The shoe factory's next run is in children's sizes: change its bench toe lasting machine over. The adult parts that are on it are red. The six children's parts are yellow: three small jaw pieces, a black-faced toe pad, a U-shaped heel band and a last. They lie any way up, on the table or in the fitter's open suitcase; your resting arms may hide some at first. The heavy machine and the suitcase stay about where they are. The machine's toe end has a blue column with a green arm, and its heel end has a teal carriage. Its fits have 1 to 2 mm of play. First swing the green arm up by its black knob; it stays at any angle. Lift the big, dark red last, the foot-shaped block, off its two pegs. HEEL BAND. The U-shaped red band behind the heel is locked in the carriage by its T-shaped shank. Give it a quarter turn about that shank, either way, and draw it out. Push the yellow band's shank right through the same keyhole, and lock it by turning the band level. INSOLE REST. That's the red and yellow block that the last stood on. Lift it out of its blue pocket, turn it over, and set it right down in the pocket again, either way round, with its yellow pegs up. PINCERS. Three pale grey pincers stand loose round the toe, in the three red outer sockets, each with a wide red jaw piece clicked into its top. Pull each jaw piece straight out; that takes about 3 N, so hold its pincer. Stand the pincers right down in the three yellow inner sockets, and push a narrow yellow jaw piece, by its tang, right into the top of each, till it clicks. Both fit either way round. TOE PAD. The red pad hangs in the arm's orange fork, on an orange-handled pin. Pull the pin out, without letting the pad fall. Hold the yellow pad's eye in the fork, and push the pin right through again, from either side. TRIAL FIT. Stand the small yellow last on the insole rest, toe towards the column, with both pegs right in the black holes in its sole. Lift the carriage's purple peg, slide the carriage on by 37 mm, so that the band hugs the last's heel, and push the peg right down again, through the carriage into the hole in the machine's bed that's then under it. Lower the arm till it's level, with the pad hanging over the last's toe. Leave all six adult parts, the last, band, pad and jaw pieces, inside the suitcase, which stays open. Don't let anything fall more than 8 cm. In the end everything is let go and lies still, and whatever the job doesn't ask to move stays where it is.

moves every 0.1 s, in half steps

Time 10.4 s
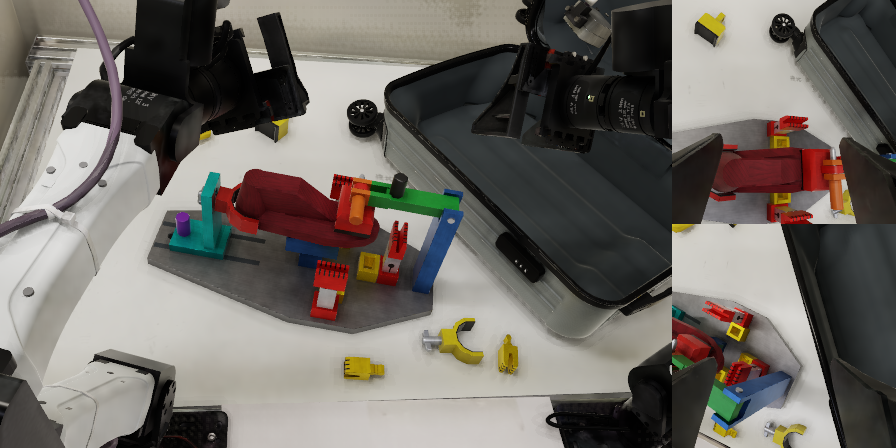C549 R568618396454556569589534531087 L495610389534537586587452487086

R507516491501490476500
R512532482502482451500
R503534459506458423500
R486518439512438406500
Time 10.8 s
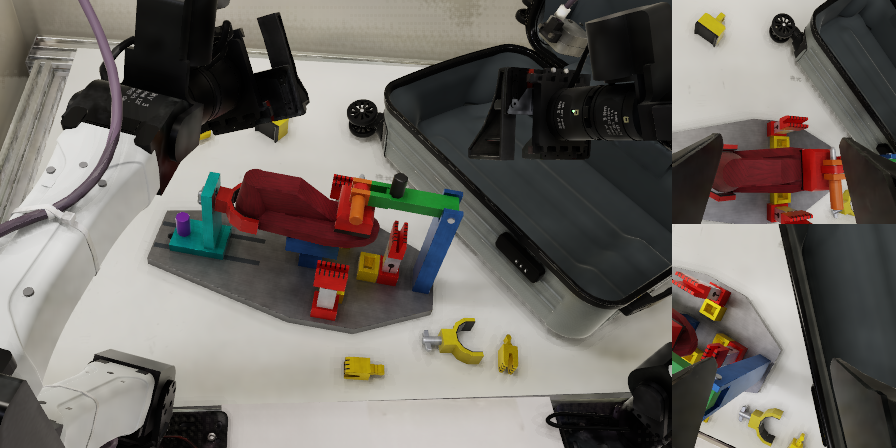C549 R567624392460567562590516541087 L495610389534537586587452487086

R474488427523416396494
R475476421528406391494
R484476427532402389487
R490482437534400389491
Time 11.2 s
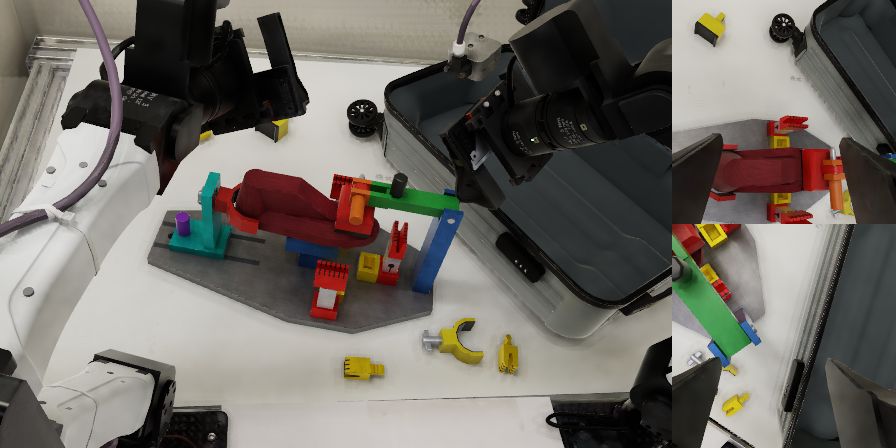C549 R558622379465578552557473578077 L495610389534537586587452487086

R493488450535402386487
R495488458538402388493
R488486467540402388488
R484484472540402388493
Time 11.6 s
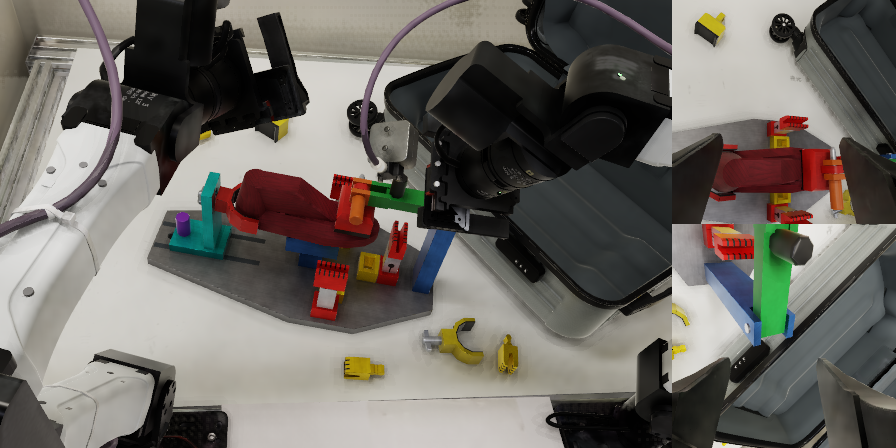C549 R553623370479584550500449586066 L495610389534537586587452487086

R475482477542404390488
R467482480542406390493
R463486481541414396493
R459486483539418400500
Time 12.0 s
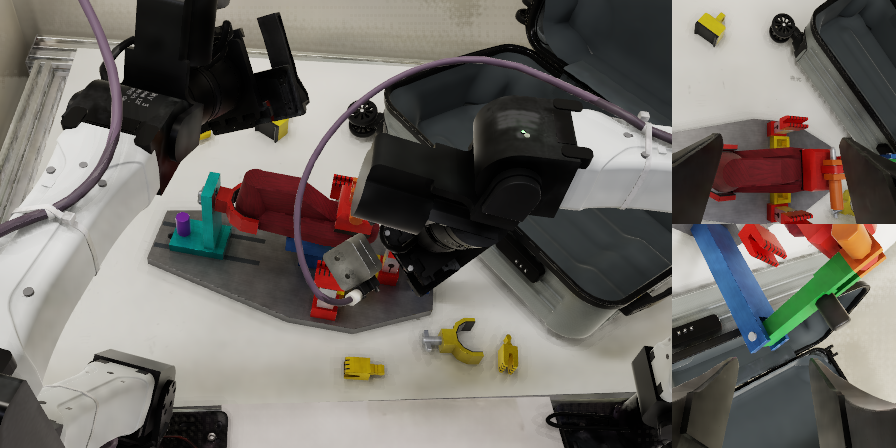C549 R544625364497581558432456559053 L495610389534537586587452487086

R460488485537428410500
R458488487535434417500
R459492493533442425500
R457494496531446431500
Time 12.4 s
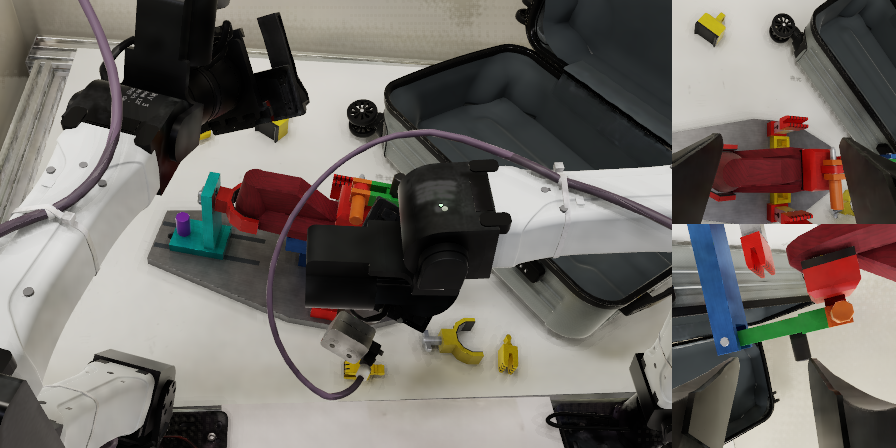C549 R536629360506573568406481529053 L495610389534537586587452487086

R465500511527458444500
R471502522523466457500
R485490538517478474500
R497484551513488488500
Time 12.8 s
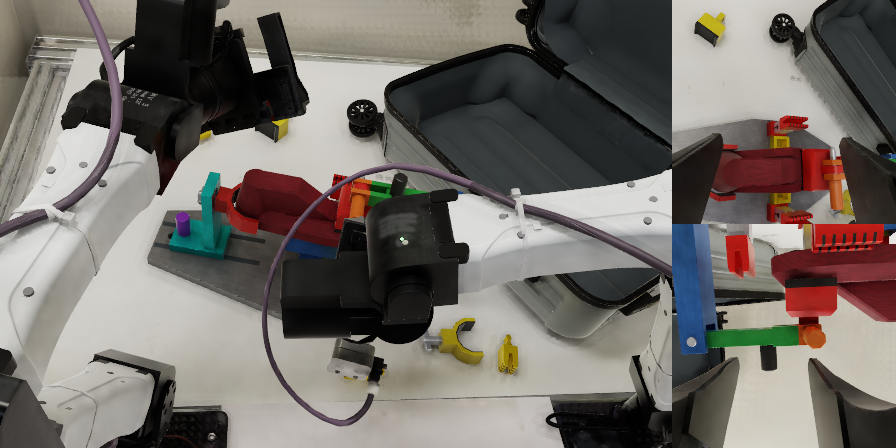C549 R531632361507568573401496513053 L495610389534537586587452487086

R511484555509496491500
R523482553509502493500
R521474534509500495500
R522478529507502493500
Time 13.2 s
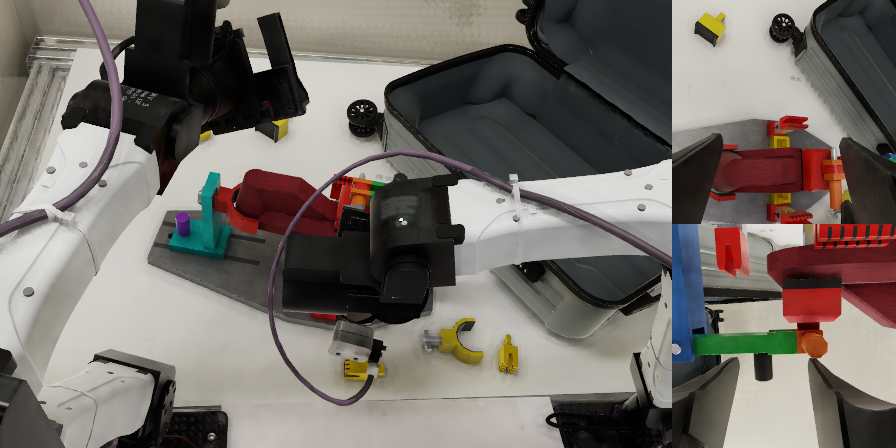C549 R532633367508567574401497513053 L495610389534537586587452487086

R518478518507500493500
R515480508505498493500
R513480506505498495500
R513480506505498495500
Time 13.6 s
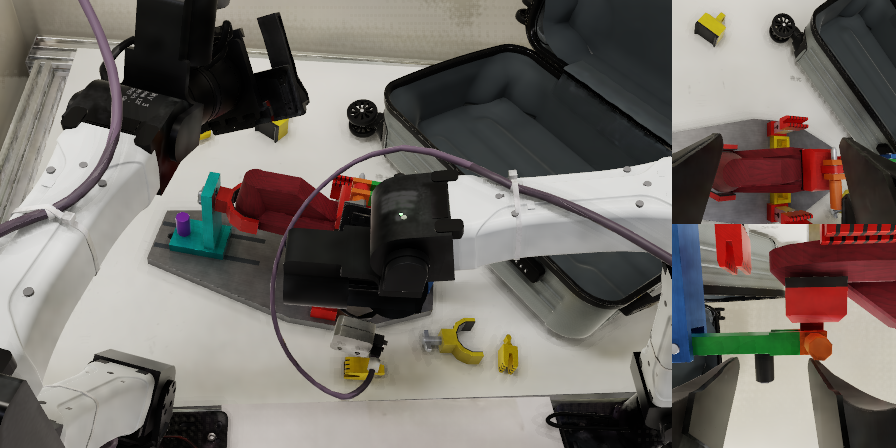C549 R532633368509566574401498513053 L495610389534537586587452487086

R513480504505498495500
R513482504506500497500
R511484505
R508490503
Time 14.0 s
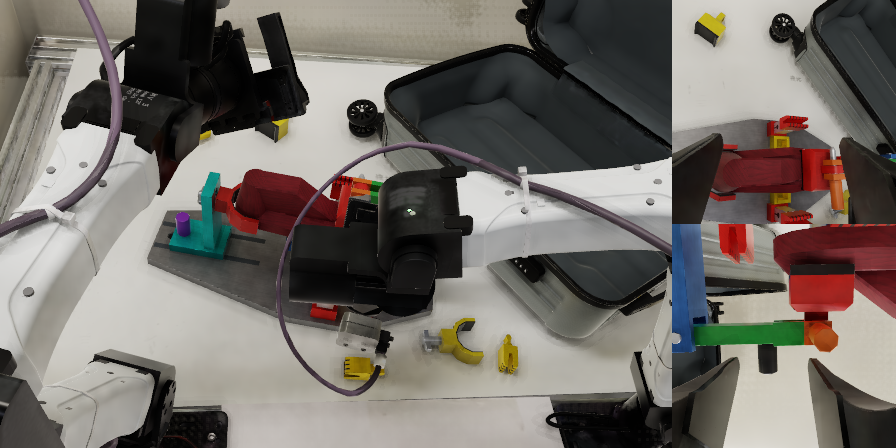C549 R533631368508565575401498513053 L495610389534537586587452487086

R504496501
hold
hold
hold
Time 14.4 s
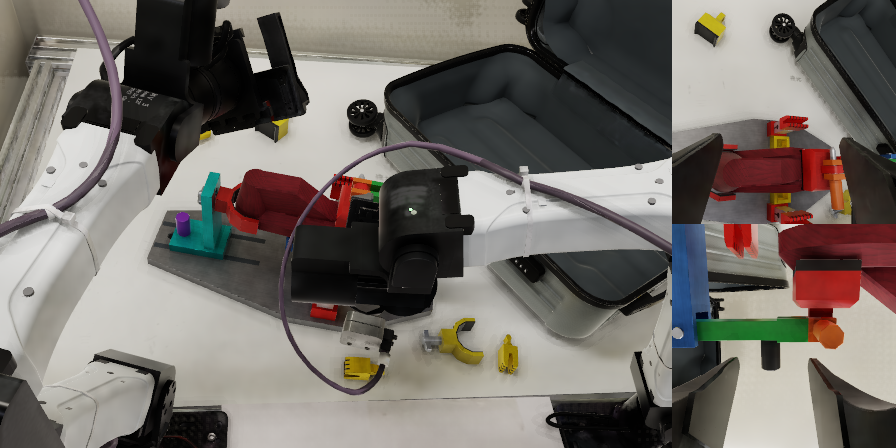C549 R534630369510564576401500513053 L495610389534537586587452487086

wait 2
R500500512498500500500
R501496526498498500500
R503494540498498502493
R502494546499496504493
R503494542499498504487
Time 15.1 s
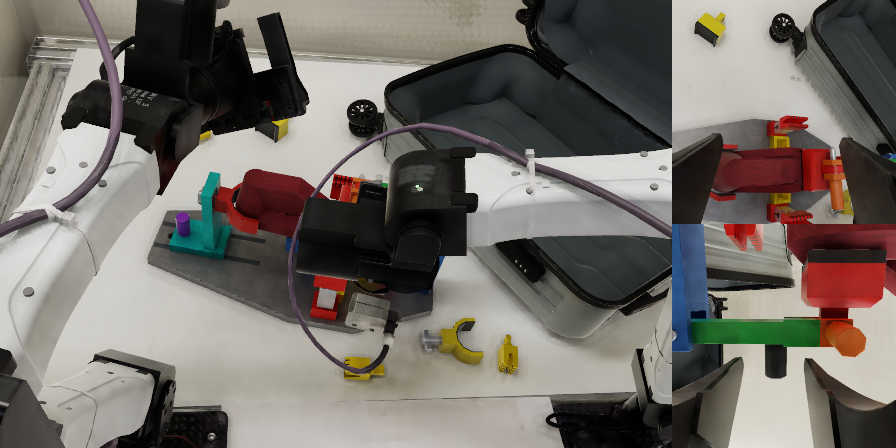C549 R536629375512564576401501515045 L495610389534537586587452487086

R503498536499498504492
R497500521498498502494
R495504509
R490502499
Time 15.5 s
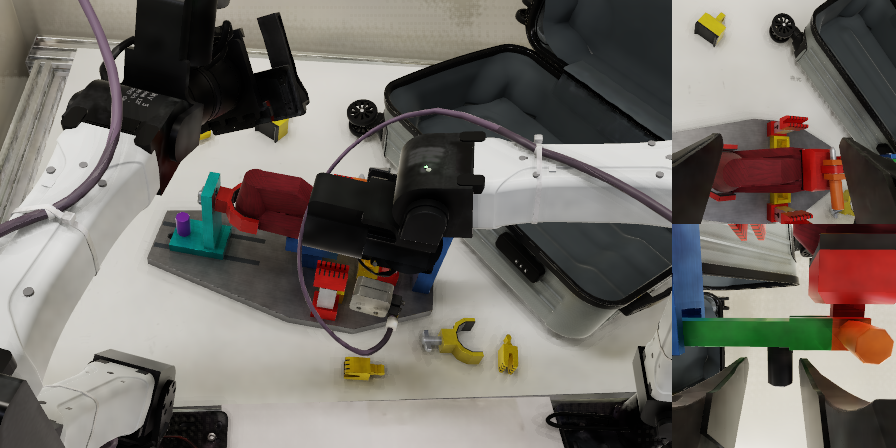C549 R537629379512564575401501516039 L495610389534537586587452487086

R490502497499496504500
R490502497
R492502497
R494502497
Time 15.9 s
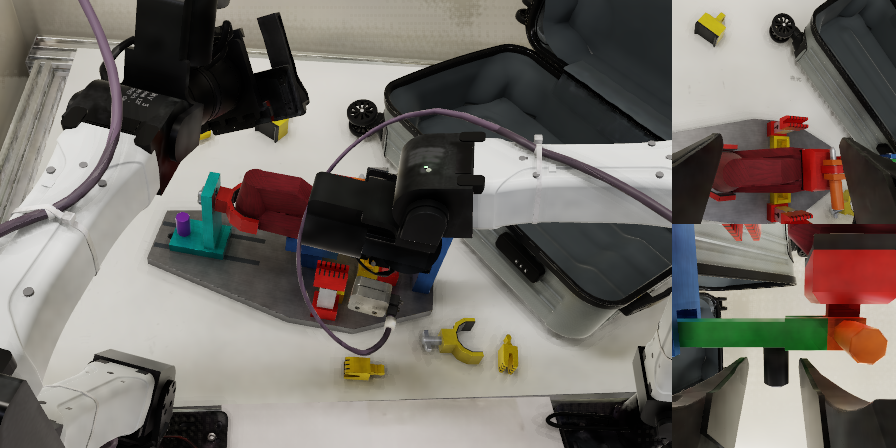C549 R537629379511564576401500515039 L495610389534537586587452487086

R496502497
R496500497498498502462
R498502498498498500462
R500502498498500500474
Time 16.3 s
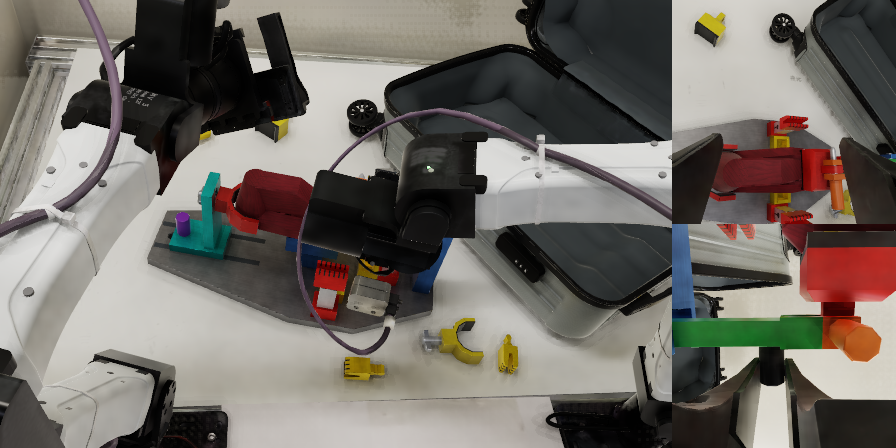C549 R536629379510564576401499514017 L495610389534537586587452487086

R502504498498502500484
R502504498498502500484
R502502498498500500484
R492502497496500519490
R481500494495500537490
R481484494498500561490
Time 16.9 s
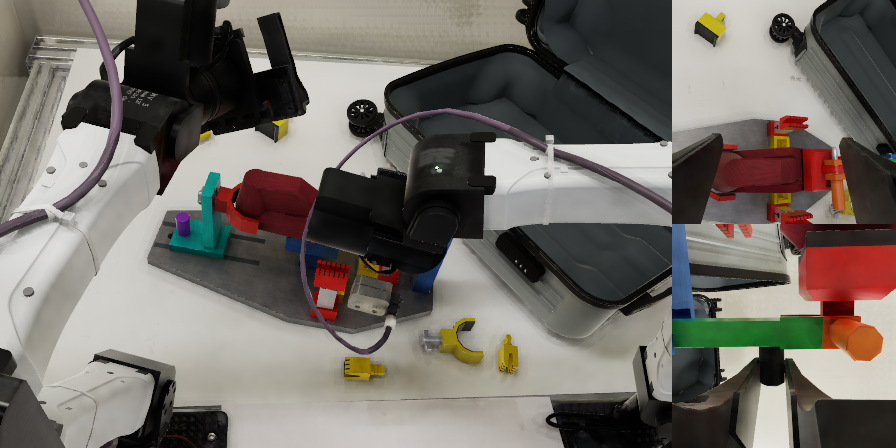C549 R536628379506564576401494513017 L495610389534537586587452487086

R483470494500500579490
R489460493504500588490
R491456493504500592490
R497458492502500595490
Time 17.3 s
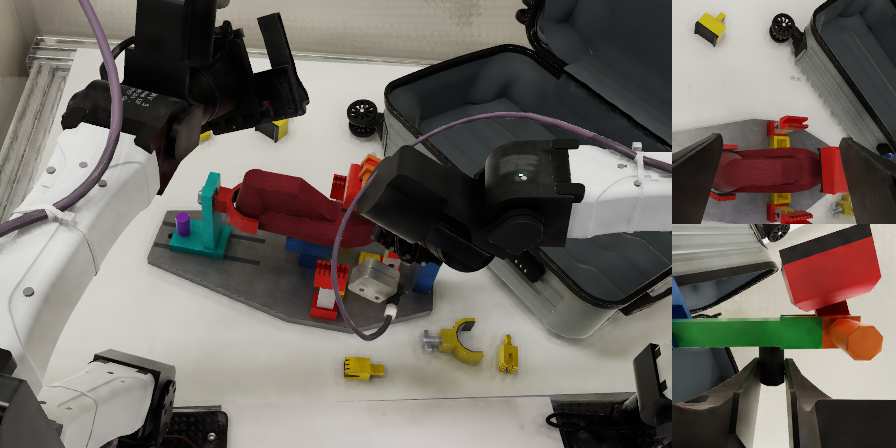C549 R539622379484559579409460511017 L495610389534537586587452487086

R501458490503502596490
R503460490502500595490
R505460489502500593490
R506462487502498591490
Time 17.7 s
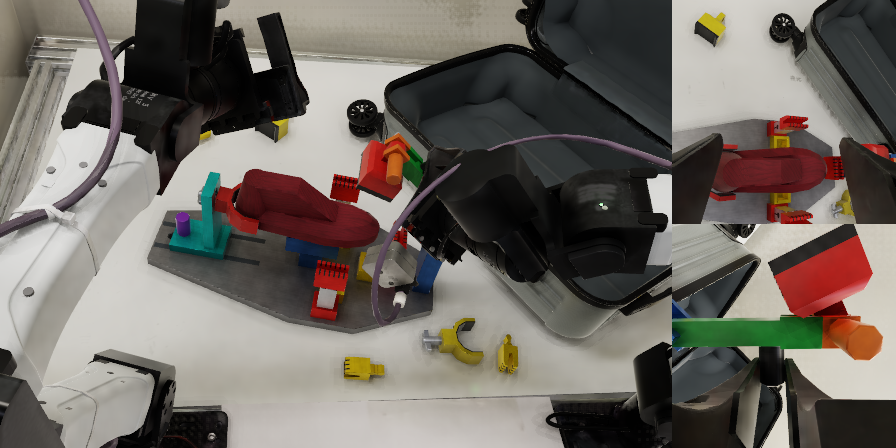C549 R545618378464546581430429509017 L495610389534537586587452487086

R510464487504498590490
R512464486504496590490
R514466486504496588490
R514468486503494584490
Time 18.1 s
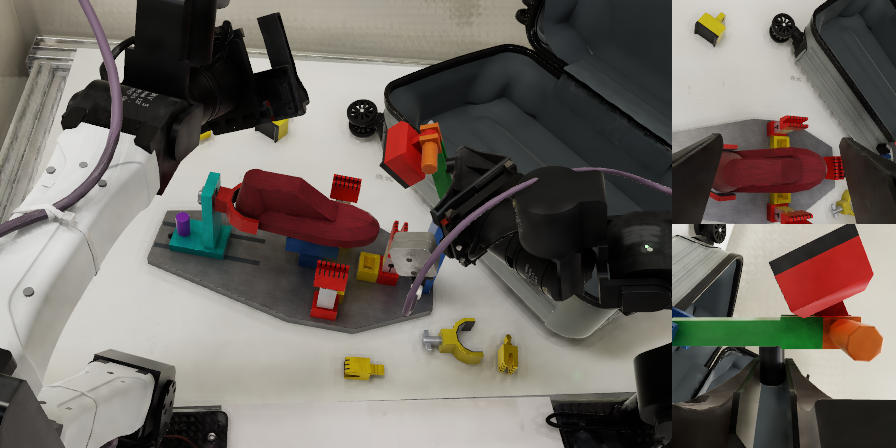C549 R551615377451527583459409506017 L495610389534537586587452487086

R514470486505494582490
R514472486504494578490
R516474486506494576490
R514480486505494568490
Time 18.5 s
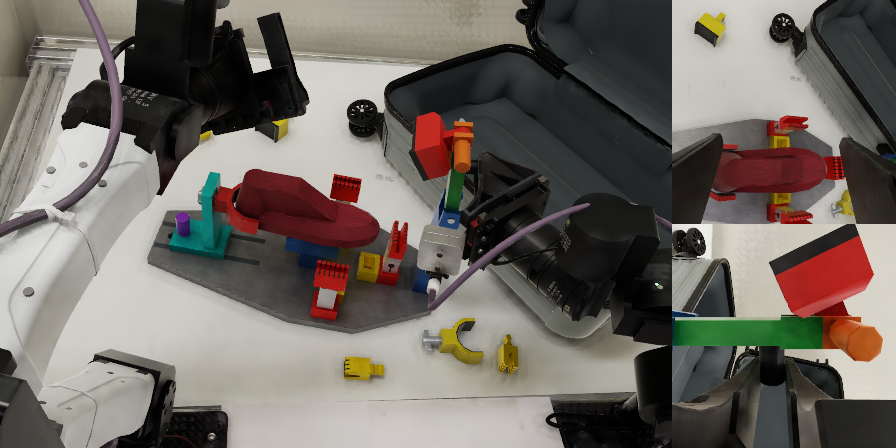C549 R557615376446509584486401502017 L495610389534537586587452487086

R514484486504494562490
R506494487502494548490
R499506490500494534490
R495504491500494528490
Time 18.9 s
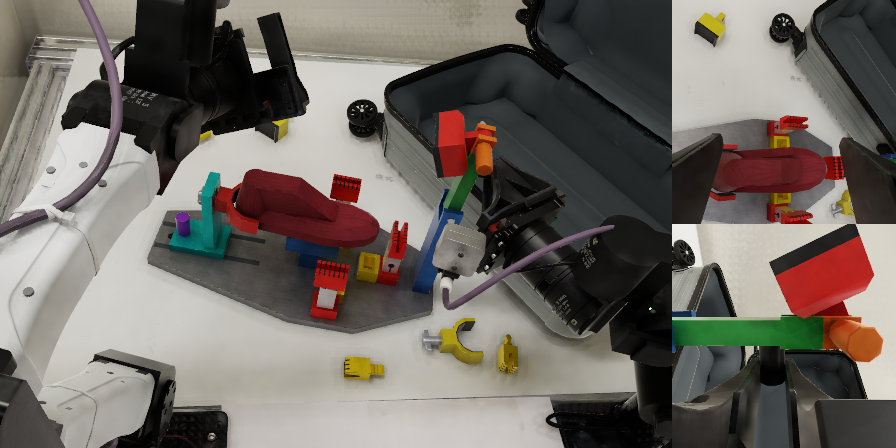C549 R560616376446498584503400500017 L495610389534537586587452487086

R493504491499494524490
R493504491499494524490
R493504491499492524490
R495504491499492524490
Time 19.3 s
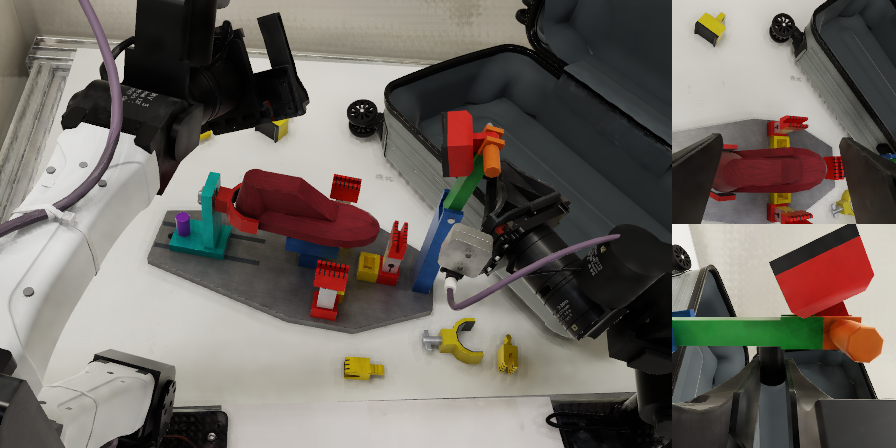C549 R561616376447493584510401499017 L495610389534537586587452487086

R495506491499492524490
R493506491501492522490
R493506491501492520490
R491510491500492514490
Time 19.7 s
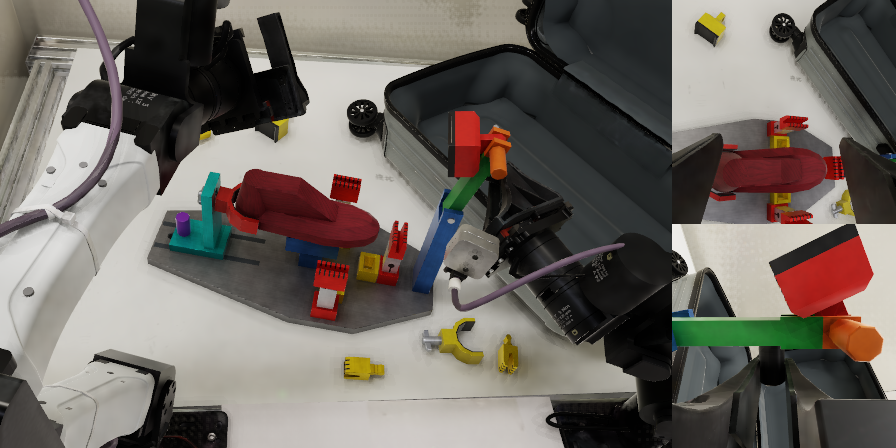C549 R562617376447489584517402497017 L495610389534537586587452487086

R491516491497492510490
R499510492497498510490
R509504495499502510490
R509504495499502508490
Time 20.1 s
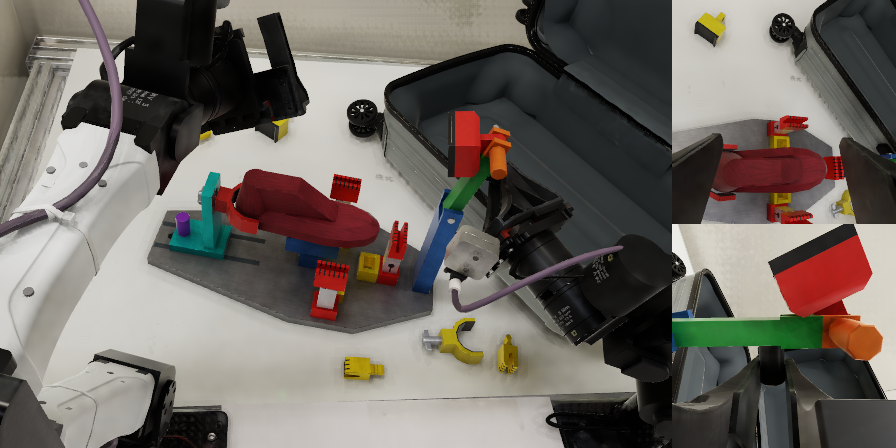C549 R562617376447488584518402497017 L495610389534537586587452487086

R507504495499500508490
R507504495499500508490
R507504493499500508490
R507504495499502508490
R507504495499502508490
R507504495499502508490
R507504495499502508490
R507504495499502508490
R507504495499502508490
R507504495499502508490
R507504495499502508490
R507504495499502508490
R504502497499502508524 L478504501501494504500
R500498500499502510524 L454506500499486510500
